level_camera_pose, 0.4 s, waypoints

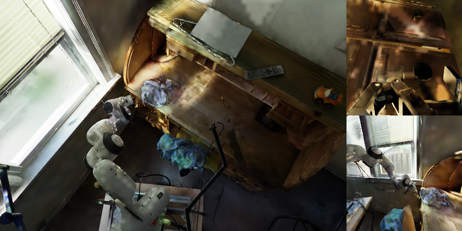R -298 1580 640, 26 85 46, -90 4 43, 60. Camera 1666, 0 95 32, 100 0 0
R425895410526585546410504543060

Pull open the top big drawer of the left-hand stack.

R427899414526585546410504543054
